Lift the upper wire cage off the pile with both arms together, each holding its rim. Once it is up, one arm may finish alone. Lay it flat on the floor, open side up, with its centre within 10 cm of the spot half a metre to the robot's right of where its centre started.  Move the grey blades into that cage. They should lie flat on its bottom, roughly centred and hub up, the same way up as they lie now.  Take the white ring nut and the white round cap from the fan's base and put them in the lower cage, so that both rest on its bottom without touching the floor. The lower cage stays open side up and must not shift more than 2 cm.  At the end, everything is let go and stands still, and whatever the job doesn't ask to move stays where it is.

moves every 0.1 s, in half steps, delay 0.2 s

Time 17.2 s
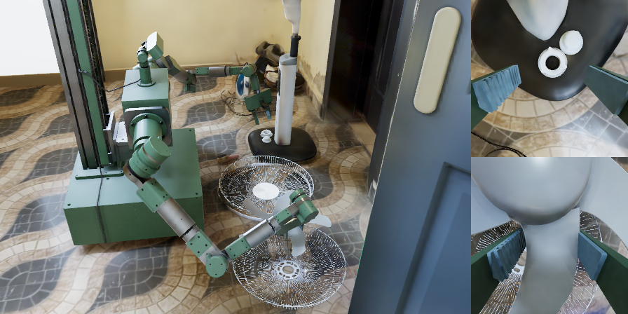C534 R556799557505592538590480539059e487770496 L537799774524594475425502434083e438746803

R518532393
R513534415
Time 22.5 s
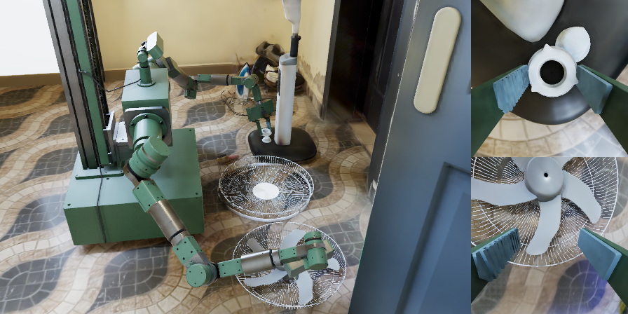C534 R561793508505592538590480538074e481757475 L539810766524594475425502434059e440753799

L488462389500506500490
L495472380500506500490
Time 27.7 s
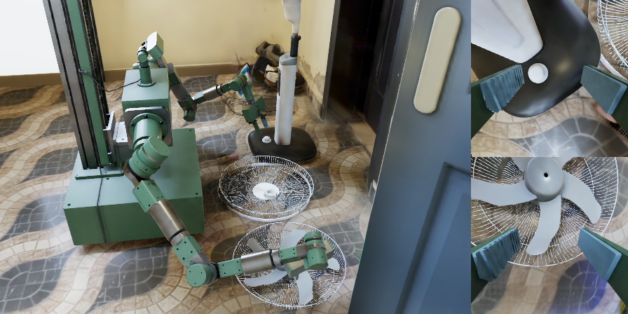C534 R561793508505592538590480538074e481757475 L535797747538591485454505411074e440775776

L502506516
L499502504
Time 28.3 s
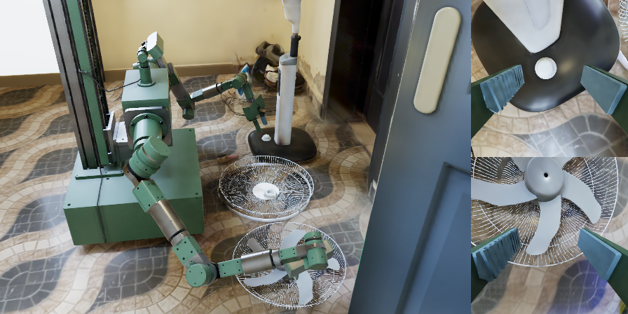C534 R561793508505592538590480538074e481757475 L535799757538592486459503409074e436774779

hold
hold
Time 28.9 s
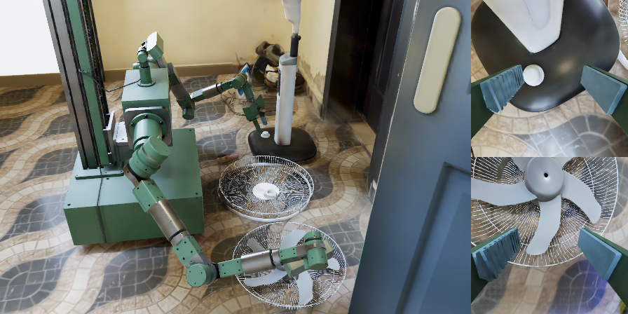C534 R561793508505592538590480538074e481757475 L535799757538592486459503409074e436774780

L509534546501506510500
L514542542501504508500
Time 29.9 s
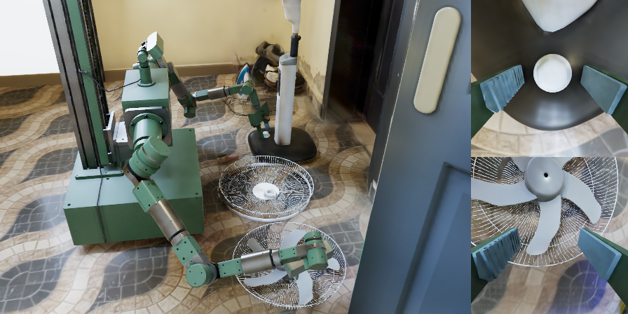C534 R561793508505592538590480538074e481757475 L540816768530594485455501410066e438772781

L500500500500500500460
L500500500500500500460
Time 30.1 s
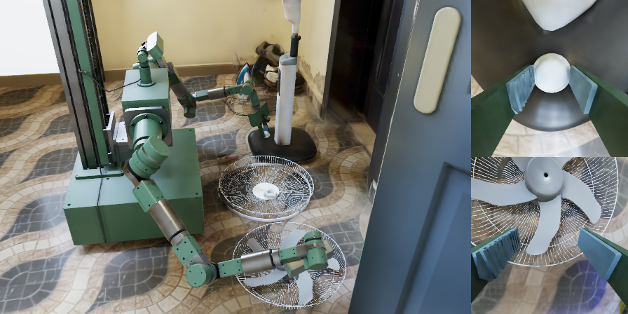C534 R561793508505592538590480538074e481757475 L540816768530594485455500410044e438772781

L500500500500500500460
hold
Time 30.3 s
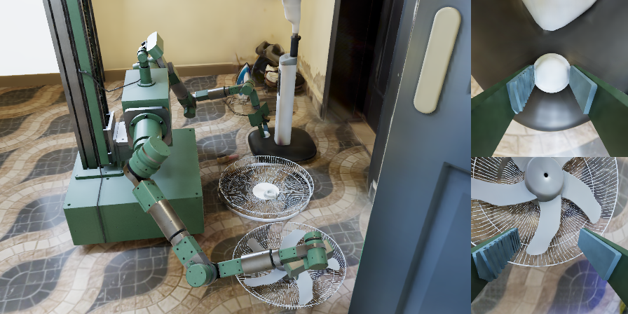C534 R561793508505592538590480538074e481757475 L540816768530594485455500410044e438772781

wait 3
L496492497
L492482497
L485464482500502500490
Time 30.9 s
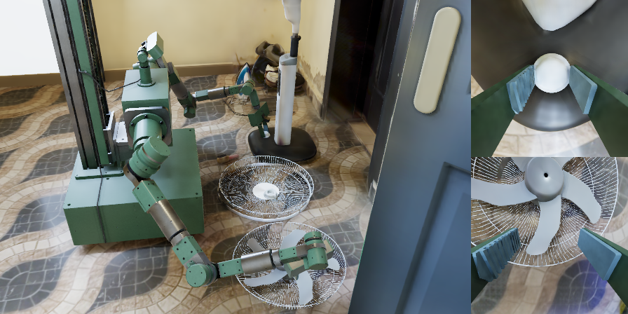C534 R561793508505592538590480538074e481757475 L539816767530594485455501411044e438772781

L477450464
L475448436500506500490
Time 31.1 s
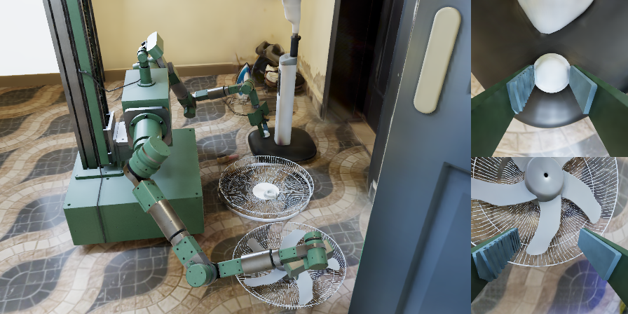C534 R561793508505592538590480538074e481757475 L538813766530594485455500411044e438772781

L474450413500510500490
L477460394500512500490
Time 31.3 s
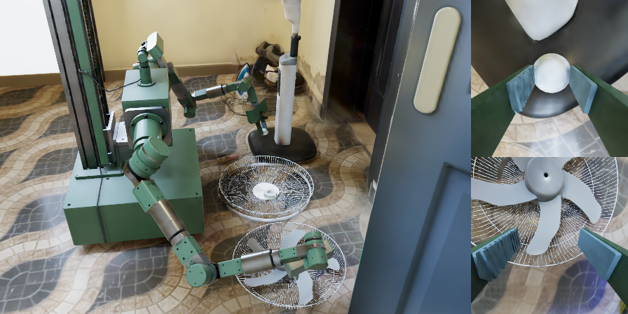C534 R561793508505592538590480538074e481757475 L536808761530594485454500411044e438772781

L483474384500514500490
L488484379500514500490
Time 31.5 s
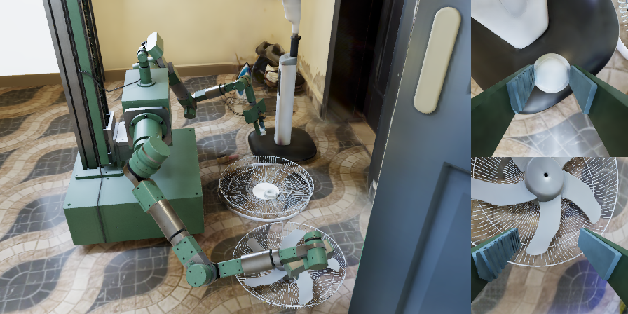C534 R561793508505592538590480538074e481757475 L533803751529594484451500413044e440773778

L490488375500512498490
L492494374500512498490
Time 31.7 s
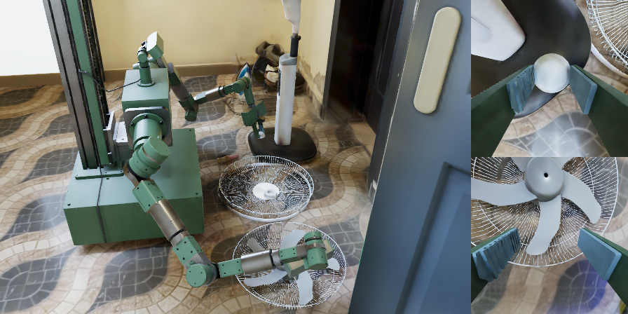C534 R561793508505592538590480538074e481757475 L531801739528594483447500416044e443775774

L494502378500512500490
L494506374500512500490
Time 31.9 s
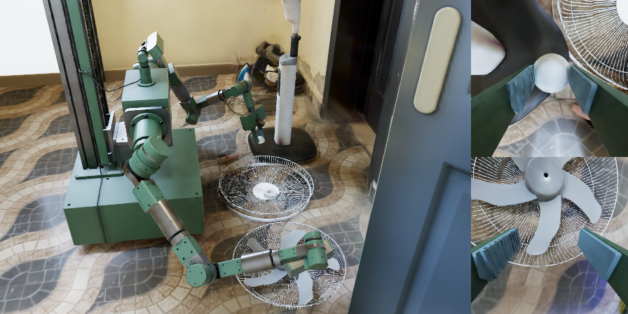C534 R561793508505592538590480538074e481757475 L530800725528594481443501418044e447777768

L496510376500510500490
L496518376498512500490
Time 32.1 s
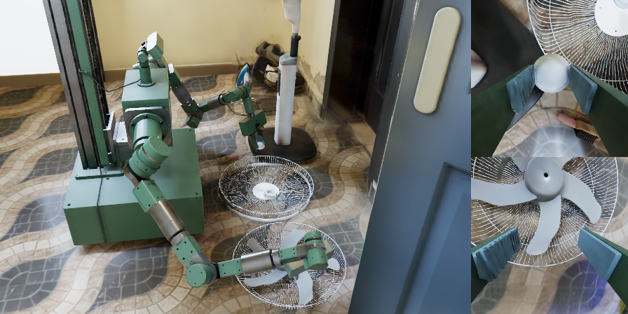C534 R561793508505592538590480538074e481757475 L529801712527594480439501421044e451779761

L497522380500512500490
L497532380500512500490
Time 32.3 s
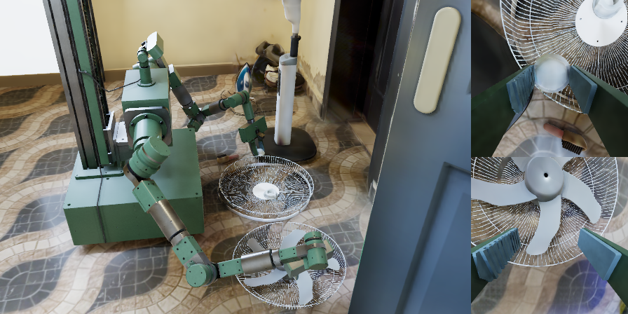C534 R561793508505592538590480538074e481757475 L529802699526594479436501423044e454780753

L495540382498512500490
L496554404500510500490
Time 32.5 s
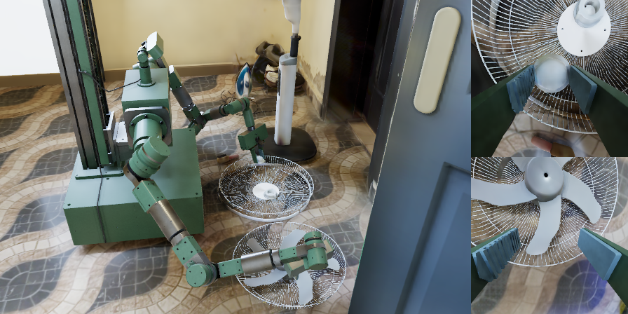C534 R561793508505592538590480538074e481757475 L529805686525594478433501426044e456782745

L498564421500510500490
L500558447
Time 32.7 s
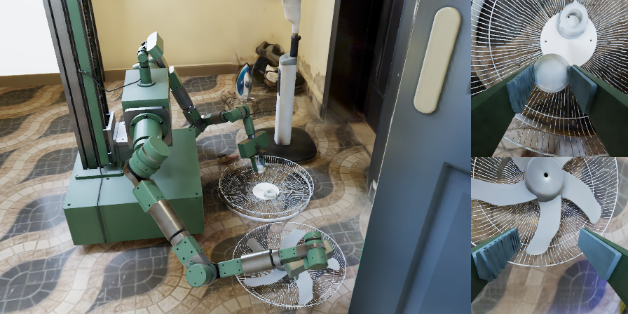C534 R561793508505592538590480538074e481757475 L529809674525594477430501429044e457783739

L498550471e479516475
L498534486e483512481
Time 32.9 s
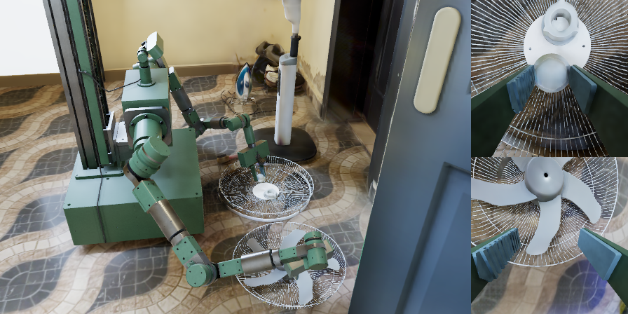C534 R561793508505592538590480538074e481757475 L529816667524594476428501431044e456784735

L499520494
L500510500
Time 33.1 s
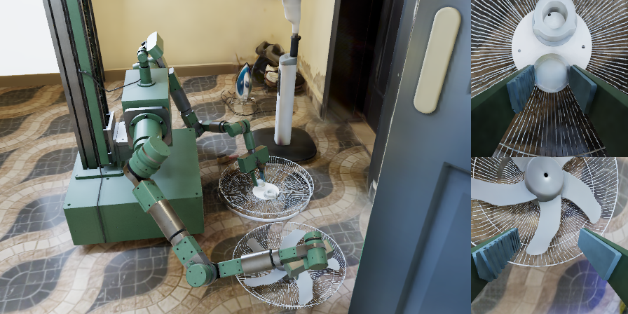C534 R561793508505592538590480538074e481757475 L529820665524594476427501431044e454785733

hold
hold
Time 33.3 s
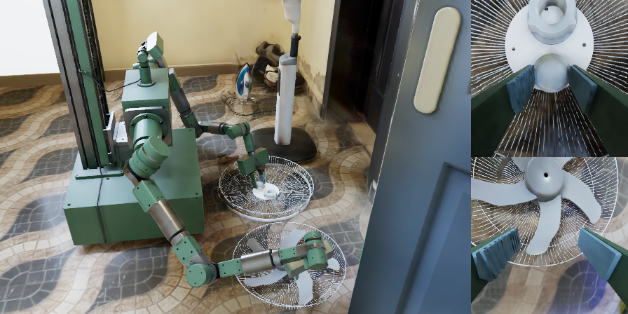C534 R561793508505592538590480538074e481757475 L528823664524594476427501431044e453786732

hold
L500500500500500500521
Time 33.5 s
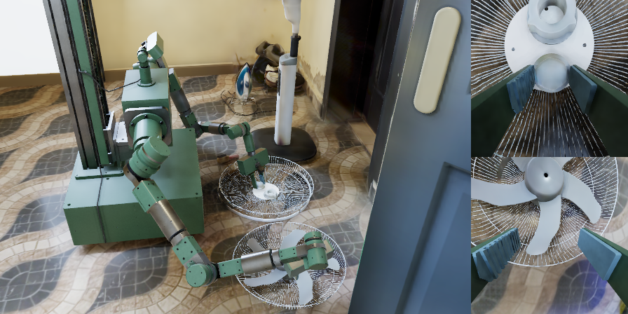C534 R561793508505592538590480538074e481757475 L528823664524594476427501431044e453786732

L500500500500500500521
L500500500500500500515
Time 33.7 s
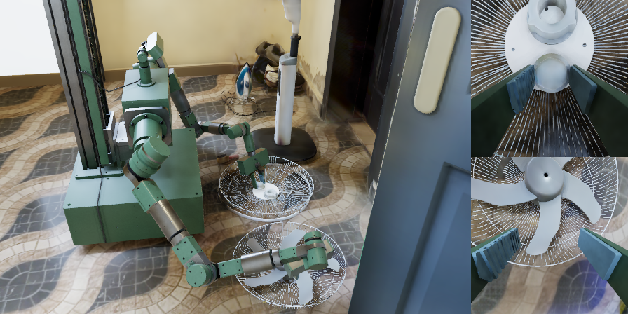C534 R561793508505592538590480538074e481757475 L528823664524594476427501431044e453786732

hold
hold
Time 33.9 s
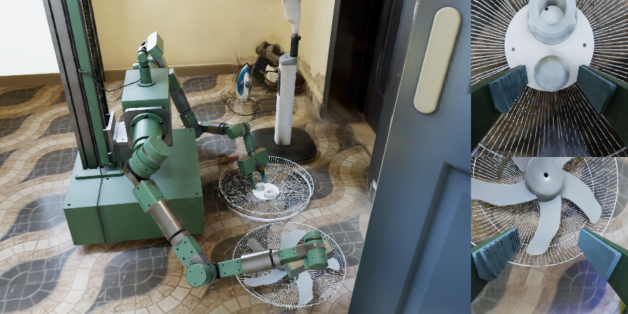C534 R561793508505592538590480538074e481757475 L528823664524594476427501431064e453786732

hold
L500490502
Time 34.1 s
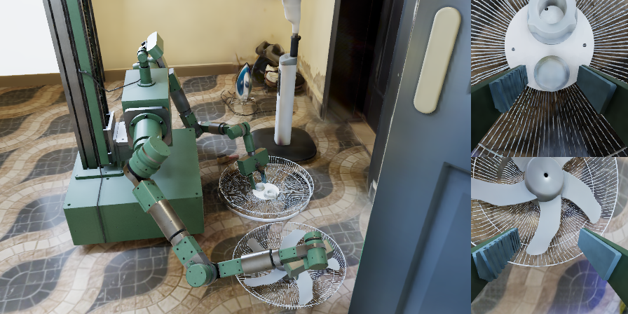C534 R561793508505592538590480538074e481757475 L528823664524594476427501431064e453786732

L498482502
L493460509
L487440516
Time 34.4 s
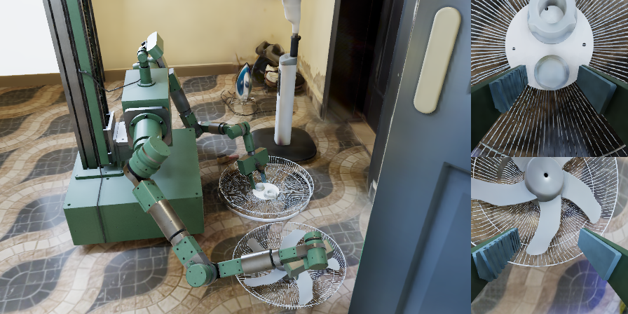C534 R561793508505592538590480538074e481757475 L528822664524594476427501431064e453786732

L480418527
L472406536
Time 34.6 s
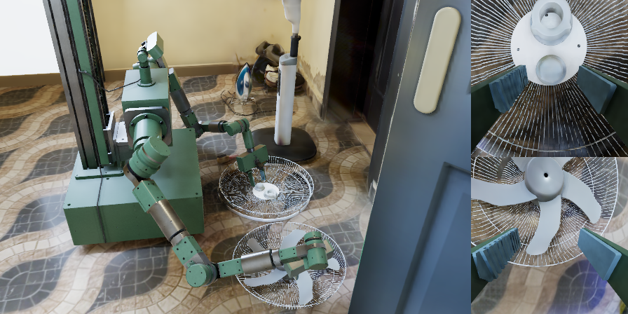C534 R561793508505592538590480538074e481757475 L527817665524594476427501431064e454785732

L472410536
L477422533
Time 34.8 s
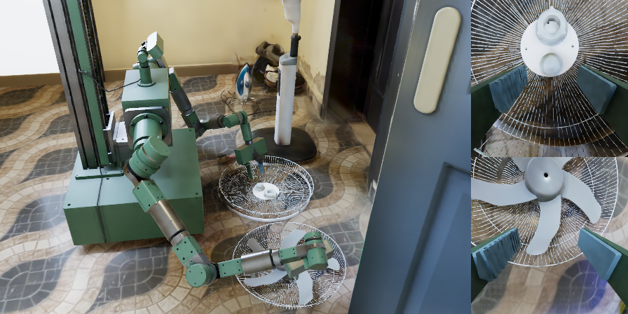C534 R561793508505592538590480538074e481757475 L524808668524594476427501431064e456784733

L484444524
L489464517
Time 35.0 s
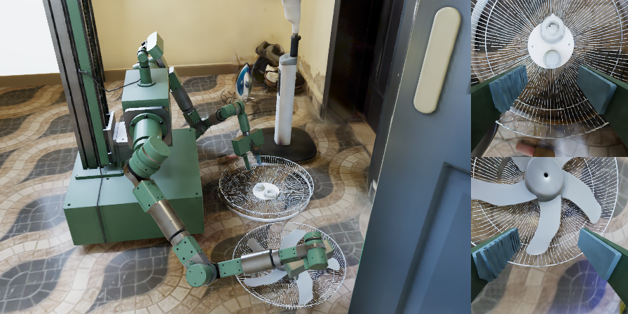C534 R561793508505592538590480538074e481757475 L521798672524594476427501431064e458783734

L495484507
hold
